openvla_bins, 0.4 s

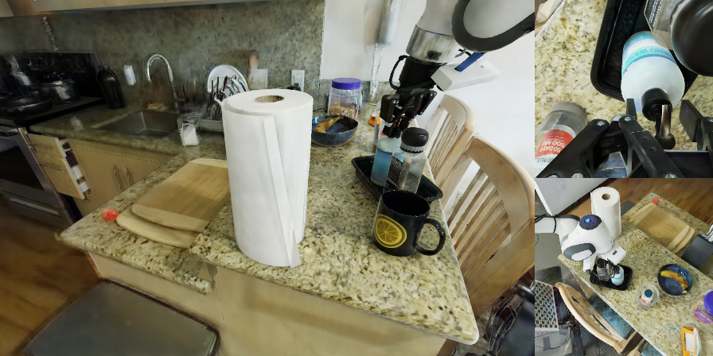R 310 -120 629, -5 73 68, -91 25 -33, 44. Camera 388, -3 -85 -52

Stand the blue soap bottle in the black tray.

127 99 110 128 128 128 129
